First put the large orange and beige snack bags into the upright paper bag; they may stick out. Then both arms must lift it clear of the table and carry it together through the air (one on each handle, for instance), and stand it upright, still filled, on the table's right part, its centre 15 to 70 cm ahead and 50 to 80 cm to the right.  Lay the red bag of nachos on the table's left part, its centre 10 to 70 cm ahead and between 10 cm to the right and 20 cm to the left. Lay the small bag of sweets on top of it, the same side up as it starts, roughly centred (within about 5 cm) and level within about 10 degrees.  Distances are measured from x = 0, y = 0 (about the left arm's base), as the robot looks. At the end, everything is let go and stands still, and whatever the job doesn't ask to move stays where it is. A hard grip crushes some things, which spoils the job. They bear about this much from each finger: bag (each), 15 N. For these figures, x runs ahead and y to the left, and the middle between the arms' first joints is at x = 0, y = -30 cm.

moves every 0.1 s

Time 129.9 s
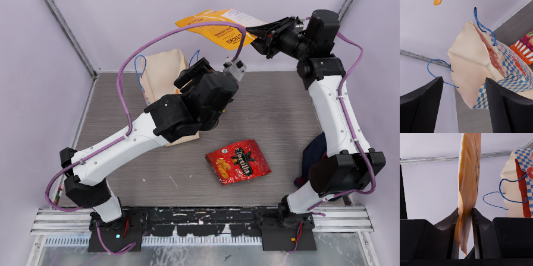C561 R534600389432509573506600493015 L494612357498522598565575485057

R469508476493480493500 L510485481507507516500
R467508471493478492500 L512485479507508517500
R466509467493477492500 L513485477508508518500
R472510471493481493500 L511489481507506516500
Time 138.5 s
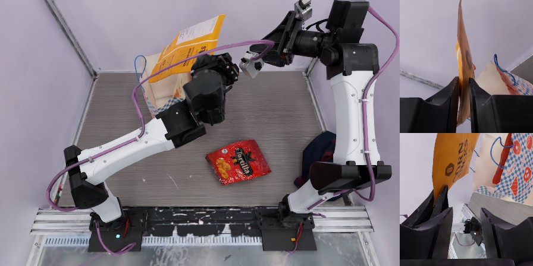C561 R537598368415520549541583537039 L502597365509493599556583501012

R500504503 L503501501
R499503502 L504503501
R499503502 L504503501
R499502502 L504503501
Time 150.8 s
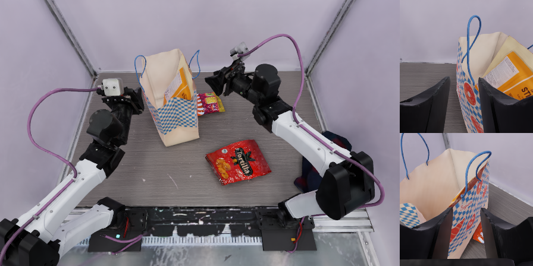C561 R509631379426500567567508574039 L445632368505487599600493494038

L508498505503505503500
L507500505502504504500
L507503504501503504500
L505504504500502503500
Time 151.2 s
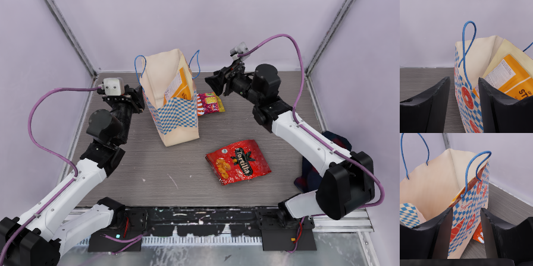C561 R509631379426500567567508574039 L446631369508485599600495492038

L503504502
L501502501
hold
hold
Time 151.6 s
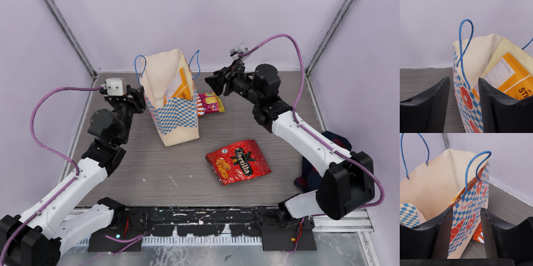C561 R509631379426500567567508574039 L447631369509485598599497490038

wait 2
R489499510 L499499514
R478499519 L498497527
R471497525 L500494536
R470490525 L503484537
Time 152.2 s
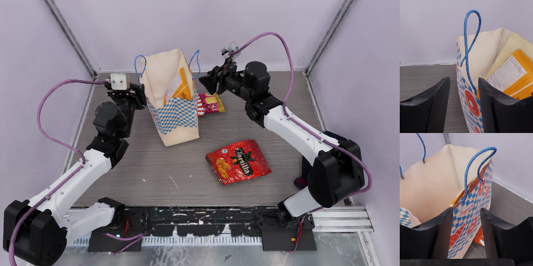C561 R503636384425504566566509574039 L446637377507491599600499492038

R478483519504501502495 L506476527504502497495
R484479515505502502495 L504467519508502496495
R490481510504501502492 L503468512508502496492
R494482507504501502492 L502474508506501496492
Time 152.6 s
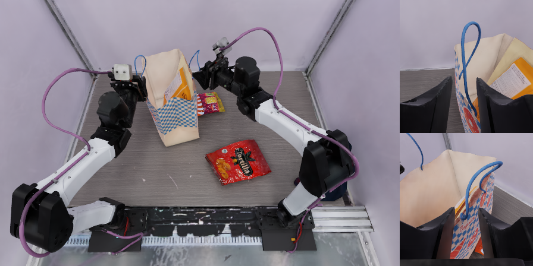C561 R498635389425503566566509574032 L447635383508490599600499491031

R497483504503501502492 L502479504505501496492
R498483503503501501492 L502479503505501496492
R498483502503501502492 L502480502504501496492
R498484502503501501492 L502481502504501497492
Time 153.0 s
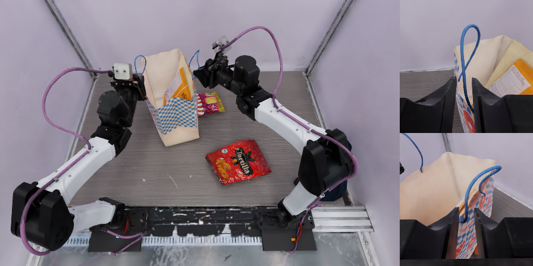C561 R498634389425502566566509574021 L447634384509489599600499491019

R498487502503501501492 L501480502504501497492
R498488501502501501492 L501483502503501497492
R498492501502500501492 L501491502502500498493
R499498501500500500494 L501499501500500499495
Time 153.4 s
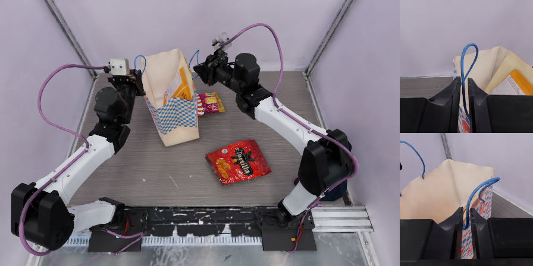C561 R498631390426500567567508574010 L447629384509485598599497490008

R499501501500500499495 L501503501499500499495
R499501500500499499495 L501503501499500500495
R499501499500499500495 L502502501499500500495
R498501499500499500495 L502502501
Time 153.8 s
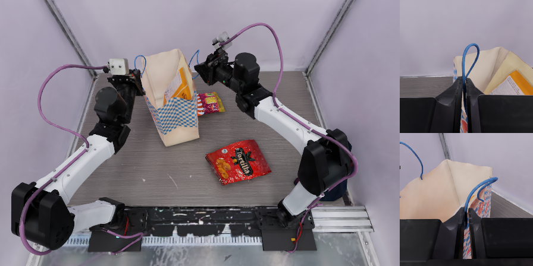C561 R498631390427500568568509573006 L447629385508485598599496491004

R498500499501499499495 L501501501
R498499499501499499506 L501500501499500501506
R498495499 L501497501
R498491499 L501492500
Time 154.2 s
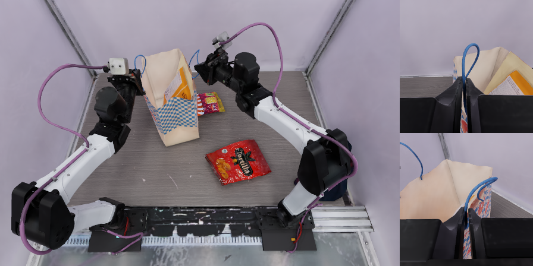C561 R498631390427501568568509573006 L447629385508485599599495491004

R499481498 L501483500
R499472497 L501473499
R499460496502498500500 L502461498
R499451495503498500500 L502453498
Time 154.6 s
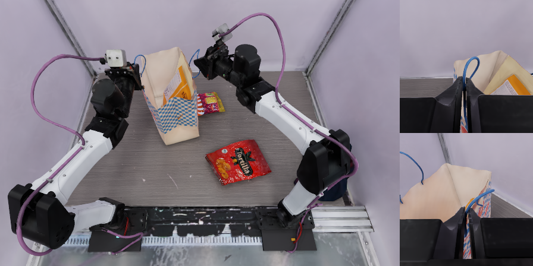C561 R498624391428502569569509572005 L446621386507486599600495493004

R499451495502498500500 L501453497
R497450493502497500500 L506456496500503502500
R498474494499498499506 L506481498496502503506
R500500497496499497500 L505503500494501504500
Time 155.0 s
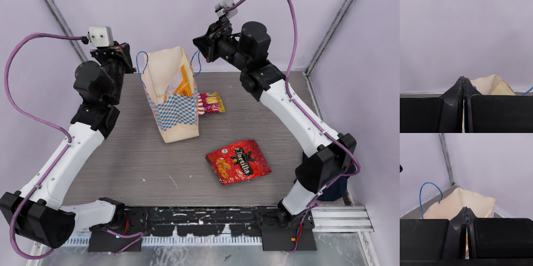C561 R497605390427494568567506574000 L446603385507479597599493492000

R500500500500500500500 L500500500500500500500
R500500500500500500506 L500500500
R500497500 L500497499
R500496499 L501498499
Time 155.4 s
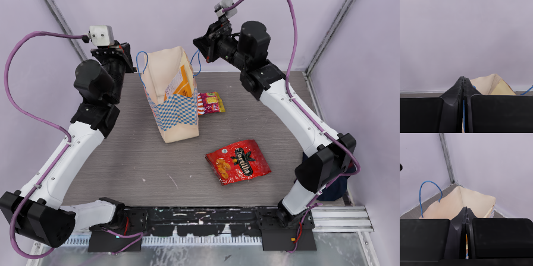C561 R497605390426495568567506574000 L446604385507479598599493492000

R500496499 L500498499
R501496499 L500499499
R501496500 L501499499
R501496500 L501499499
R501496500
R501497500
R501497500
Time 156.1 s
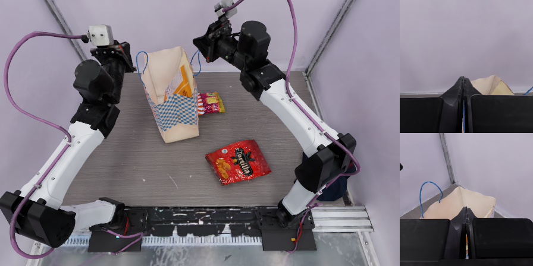C561 R497605390426495568567506574000 L446603385507478597599493492000

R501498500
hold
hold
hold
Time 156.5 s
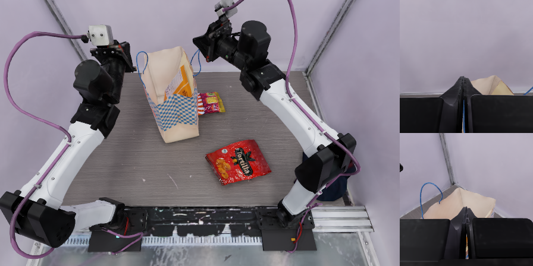C561 R497604390426494567567506574000 L446603385507478597599493492000

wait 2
R510509492500500500540 L500509489499500500540
R520518485500499499540 L499516480499500500540
R526524481499499499531 L499519474499500500530
R526525481 L499520477500499500500
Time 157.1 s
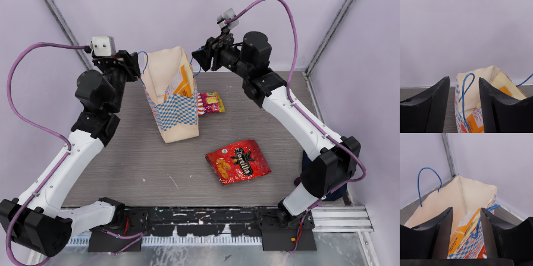C561 R501613387426498567567507574040 L446609380509481598599493490039

R524521485504499501500 L500521484
R519528486504498500500 L500530491500497499500
R513524490503498500500 L500527496499497500500
R512525492501500500500 L500527496
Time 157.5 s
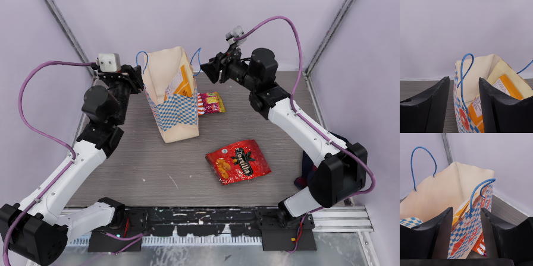C561 R506623385425499566566507575040 L447618377508482598599493491039

R512522492500502501500 L499522494
R513522491498503501500 L499523493
R513519493498504501500 L499520493501498500500
R510508495499503501500 L499513495502500500500
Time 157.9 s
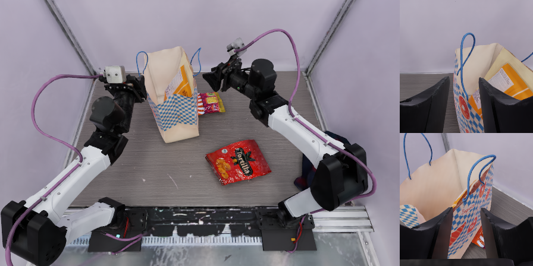C561 R508632383426501567567508574040 L448627376507484598599493491039

R508501496 L498509495502501501500
R508497496 L499508496502502501500
R507497496 L500508496
R507497496 L501507497501503502500
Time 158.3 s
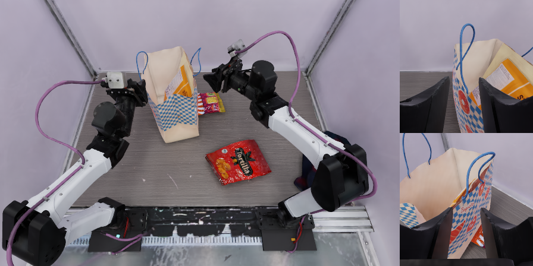C561 R508632383426500567567507574040 L448631375509483598599493490039

R506498497 L500507497500503502500
R504499499 L500507497500503502500
R502503500 L499507497500503502500
R500505501 L499506498
